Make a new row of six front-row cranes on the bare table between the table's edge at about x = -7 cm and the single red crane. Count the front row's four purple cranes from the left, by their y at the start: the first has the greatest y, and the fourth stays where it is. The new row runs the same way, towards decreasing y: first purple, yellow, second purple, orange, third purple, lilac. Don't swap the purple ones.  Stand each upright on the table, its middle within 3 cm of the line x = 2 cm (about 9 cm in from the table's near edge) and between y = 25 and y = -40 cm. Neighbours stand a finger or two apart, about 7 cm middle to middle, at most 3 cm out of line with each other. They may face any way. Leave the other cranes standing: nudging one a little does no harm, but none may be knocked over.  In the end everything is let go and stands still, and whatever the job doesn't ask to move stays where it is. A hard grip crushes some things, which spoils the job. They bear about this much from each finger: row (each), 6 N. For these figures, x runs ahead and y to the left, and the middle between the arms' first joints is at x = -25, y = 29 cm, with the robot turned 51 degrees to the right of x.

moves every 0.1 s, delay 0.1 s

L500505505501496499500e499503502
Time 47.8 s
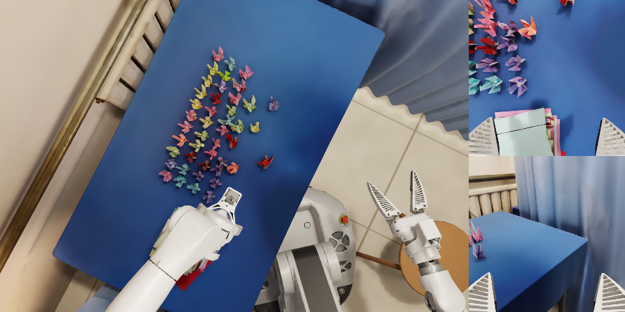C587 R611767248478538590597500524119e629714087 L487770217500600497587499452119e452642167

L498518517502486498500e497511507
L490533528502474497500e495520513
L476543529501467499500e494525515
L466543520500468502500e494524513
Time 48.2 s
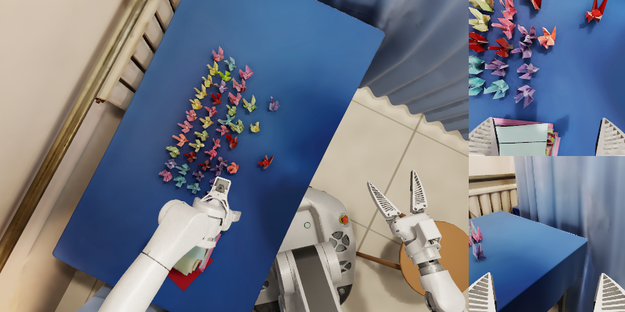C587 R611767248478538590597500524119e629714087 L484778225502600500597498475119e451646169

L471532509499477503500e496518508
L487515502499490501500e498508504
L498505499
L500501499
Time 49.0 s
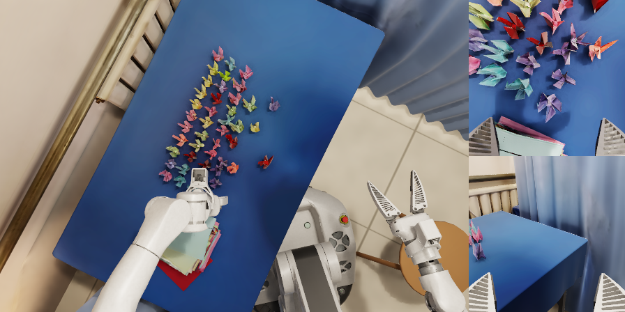C587 R611767248478538590597500524119e629714087 L475789228500600500600500501109e450652173

L501515500500498500460
L501516500500498501475
L501516500500498501484
L500513500
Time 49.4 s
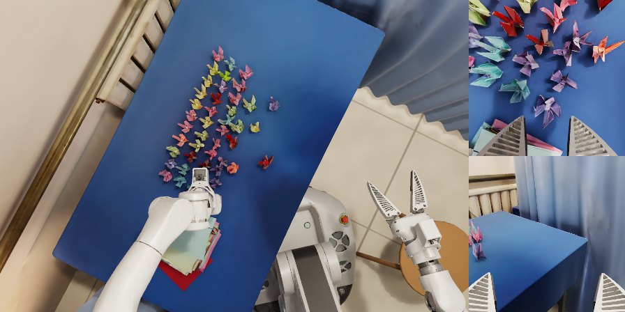C587 R611767248478538590597500524119e629714087 L476794229500600500600500504049e450654175

L499512500
L499512501
L500511501
L500509502
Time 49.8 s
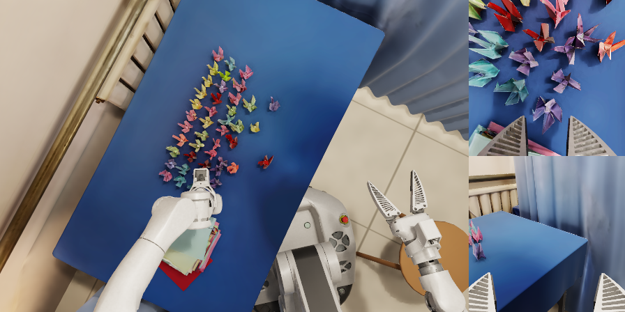C587 R611767248478538590597500524119e629714087 L476799228500600500600500505048e450656177

L500508502
L499507502
L499507502
L500506502
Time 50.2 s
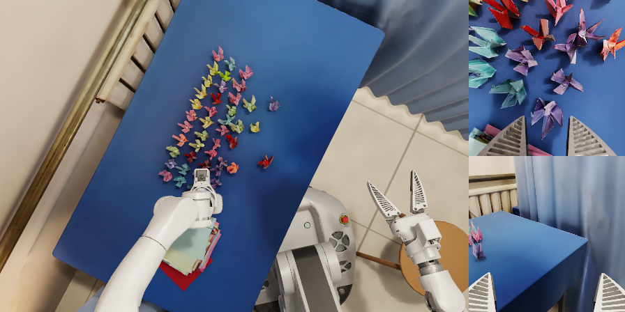C587 R611767248478538590597500524119e629714087 L476803228500600500600500505048e450658178

L500505502
L500505502
L499504502
L499504502
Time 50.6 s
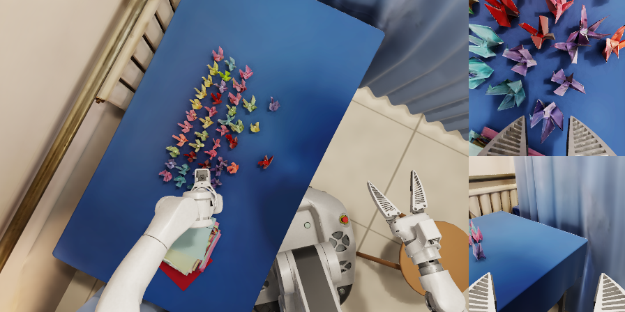C587 R611767248478538590597500524119e629714087 L476805228500600499600500505048e450659179

L499503503
L500503503
L500503503
L499503502
